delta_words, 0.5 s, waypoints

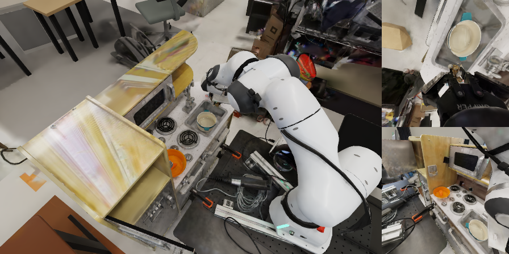R 162 959 845, -14 98 14, -98 -16 11, 30. Camera 1027, 0 82 57, 100 0 0

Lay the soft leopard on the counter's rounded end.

R right 66 down 10 away 95 tipaway 9 cw 16 tipright 4 close 30
